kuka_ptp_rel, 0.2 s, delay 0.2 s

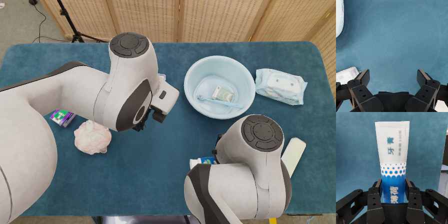R joints -5 -20 19 -169 12 149 45, 321 -190 121, 0 0 -100, -100 -3 0, 38. L joints -15 5 -10 -133 -2 138 50, 462 23 161, -2 -3 -100, -87 49 0, 83. Camera 215 -33 807, 37 0 -93, 0 -100 0

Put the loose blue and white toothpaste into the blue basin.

R: PTP_REL {A1 -0.02, A2 -0.89, A3 -0.04, A4 0.20, A5 0.04, A6 -1.10, A7 -0.06}
R: GRIP(0.0)
L: PTP_REL {A1 0.28, A2 -0.65, A3 0.22, A4 -0.81, A5 0.16, A6 0.17, A7 0.53}
L: GRIP(82.9)
